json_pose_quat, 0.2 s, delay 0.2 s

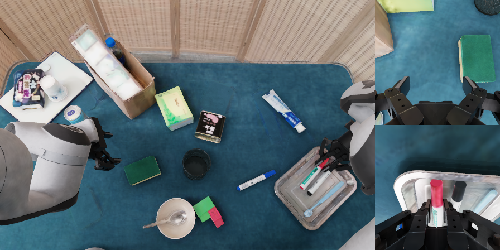R 356 -481 28, -41 40 -82, -70 -71 0, 18. L 369 225 76, 20 -42 -89, -90 -43 -1, 83. Camera 161 -7 865, 36 -1 -93, 4 -100 2
{"right": {"position": [0.356, -0.481, 0.028], "rotation": [0.113, -0.883, 0.360, 0.280], "gripper": 0.018}, "left": {"position": [0.369, 0.225, 0.076], "rotation": [0.125, 0.821, -0.519, 0.204], "gripper": 0.083}}

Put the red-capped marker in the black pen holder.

{"right": {"position": [0.355, -0.479, 0.058], "rotation": [0.111, -0.884, 0.361, 0.277], "gripper": 0.000}, "left": {"position": [0.367, 0.225, 0.076], "rotation": [0.127, 0.821, -0.518, 0.204], "gripper": 0.084}}
